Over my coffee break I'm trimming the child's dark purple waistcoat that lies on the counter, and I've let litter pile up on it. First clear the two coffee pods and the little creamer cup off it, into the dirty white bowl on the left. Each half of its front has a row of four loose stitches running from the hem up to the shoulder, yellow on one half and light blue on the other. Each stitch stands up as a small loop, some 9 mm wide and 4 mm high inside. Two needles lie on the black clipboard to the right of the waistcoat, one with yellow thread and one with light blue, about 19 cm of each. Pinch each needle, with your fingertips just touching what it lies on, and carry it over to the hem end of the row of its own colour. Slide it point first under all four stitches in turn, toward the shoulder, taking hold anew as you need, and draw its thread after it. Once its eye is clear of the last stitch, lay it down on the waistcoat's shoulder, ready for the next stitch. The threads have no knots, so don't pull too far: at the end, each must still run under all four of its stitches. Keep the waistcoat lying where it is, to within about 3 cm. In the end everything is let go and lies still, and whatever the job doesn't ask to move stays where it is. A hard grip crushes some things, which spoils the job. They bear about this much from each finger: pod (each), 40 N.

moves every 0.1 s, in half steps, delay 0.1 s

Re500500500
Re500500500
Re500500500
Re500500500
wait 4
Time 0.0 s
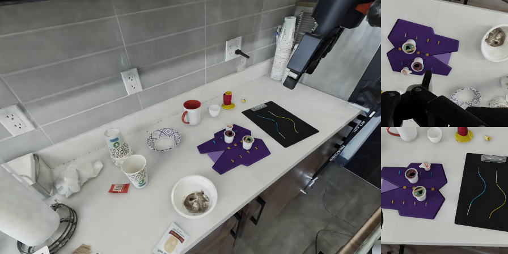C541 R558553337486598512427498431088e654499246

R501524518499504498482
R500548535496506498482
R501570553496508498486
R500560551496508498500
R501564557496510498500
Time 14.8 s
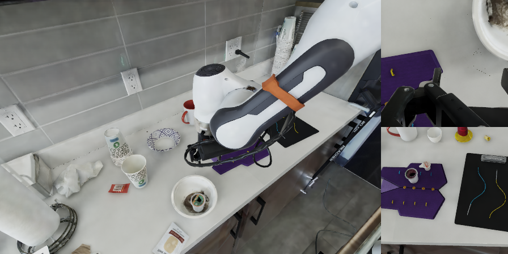C541 R514635351500600502404501471070e599502304

R550492566494494501500
R539492551494496501500
R538492557494496501500
R537492560496496500500
R540494569493496500500
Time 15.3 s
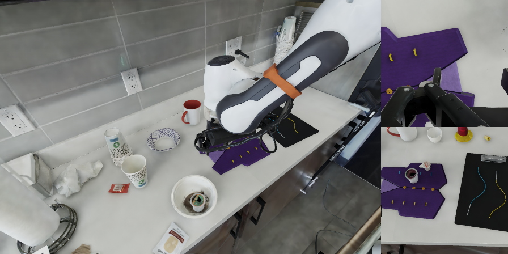C541 R522634365500600503404501471070e601502307

R533498553493496500500
R533500557493496500500
R533502562493496500500
R538502570493496500500
R530500556493496500500
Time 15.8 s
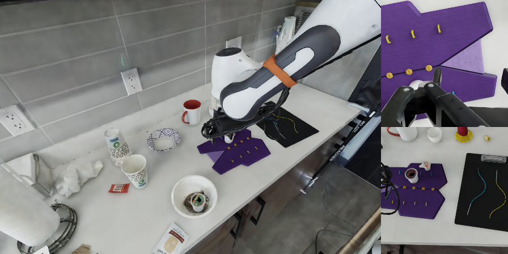C541 R529634378501600503404502471070e602503310

R531500558494496501500
R531500561492494502500
R532500563492494502500
R529502557491496501500
R524508549493496500500
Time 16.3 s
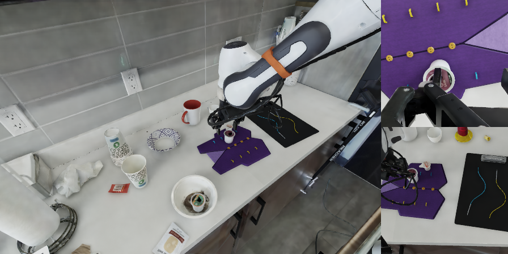C541 R535634391501600503405502470070e603505315

R517514537494496501500
R513516527494496501500
R510516522492496502500
R508512518492496502500
R507510517494496501500
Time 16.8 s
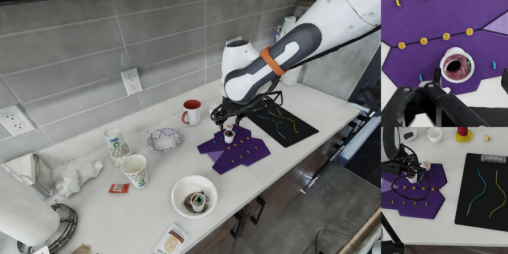C541 R538636398501600503404502470070e603508319

R508508514494496501500
R507506512495496503500
R509506511495496503500
R507504508495496503500
R503502505495496503500
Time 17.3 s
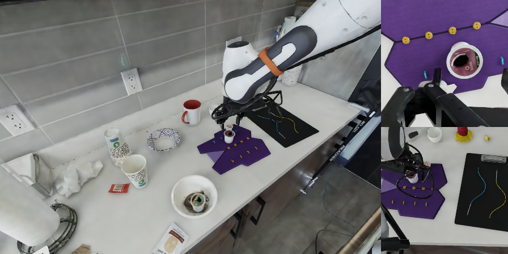C541 R540638400502600502404502470070e602509321

R501502502495496503500
R499500498495496503500
R501500497495496503500
R501500497495496503500
R501500497495496503500
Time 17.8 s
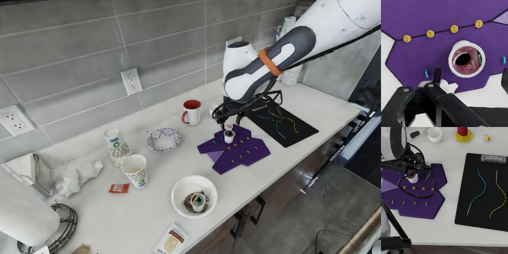C541 R540638401501600502405501470070e602510321

hold
R498520497
R495538496
R494538497
R491544501
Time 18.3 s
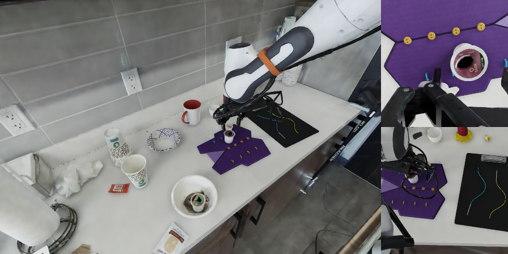C541 R541640401501600500405501468070e602511322

R489540504
R490538506
R490534506
R490522506
R492518507
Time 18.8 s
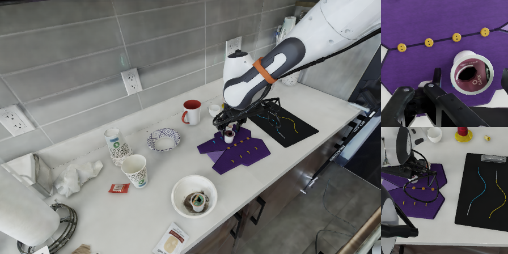C541 R541647400501600498405500468070e600514325

R492516507
R494518506
R494520506
R494520506
R494514506
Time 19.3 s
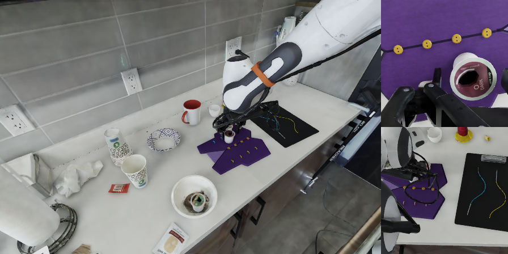C541 R540651400501600498405500468070e600515327

R494508506
R494504506
R494502506
R498500504
hold
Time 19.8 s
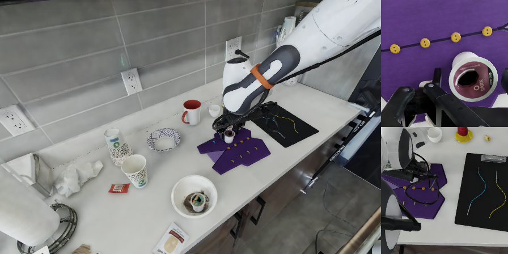C541 R539652401500600499405499468070e599516327

hold
hold
R502502496
R502502496
R502500496
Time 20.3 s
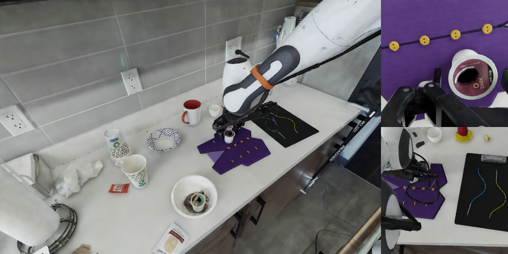C541 R539652401500600500405500468070e599516327

hold
R501498497499502498460
R502498499500502500460
R502498499500502500460
R502498499500502500460
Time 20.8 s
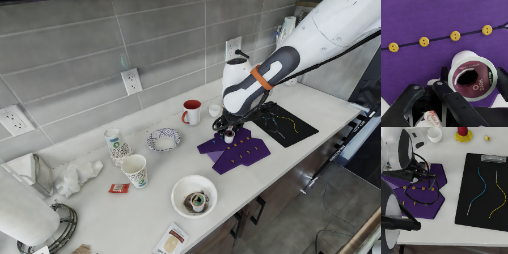C541 R539652401500600500405500468052e599516327

R502498499500500500460
R502498499500500500460
R502498499500500500460
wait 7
R502458499
R502418499
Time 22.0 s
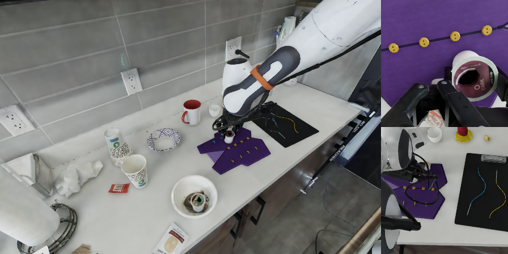C541 R539652401500600500405500469049e600515326

R496384489
R490364476
R473394446
R459432422
R449468405
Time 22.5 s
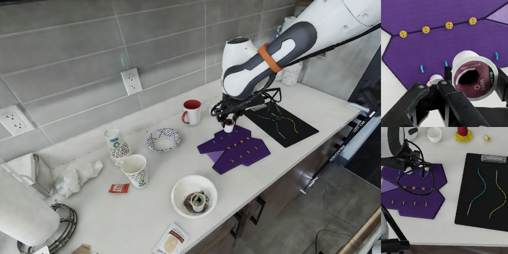C541 R536632399500600503405500468049e603508319

R460490424495500499490
R462498427495502499490
R460498431
R453496423
R459494438
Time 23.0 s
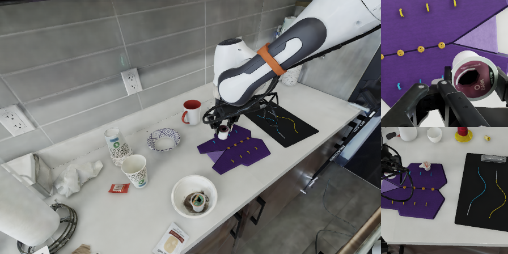C541 R528632384500600501405501469049e602505313

R457494435
R456494433
R451494427
R460494443
R456494440
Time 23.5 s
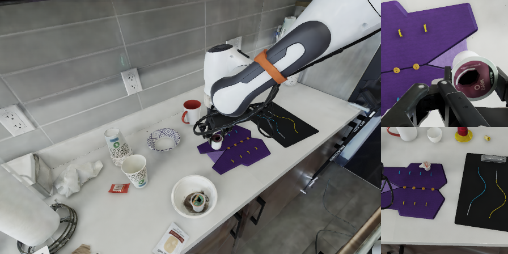C541 R521632373501600500405500469049e600504310

R455496438
R448496431
R458496444
R454496441
R453496439
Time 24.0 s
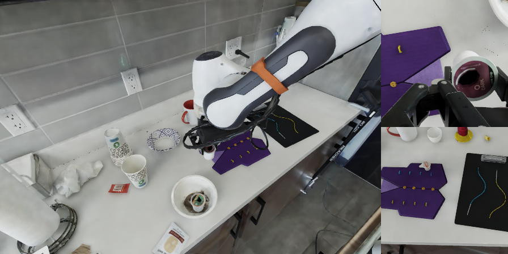C541 R513632360501600500405501469049e598503306

R446496432
R456496445
R454498441
R451498440
R445500433
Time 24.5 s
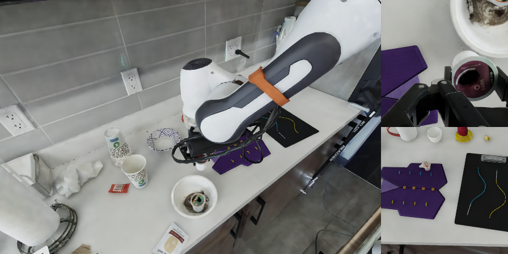C541 R504631347501600500405501469049e595503303

R453500447
R453516451
R456530461
R457540465
R460540470
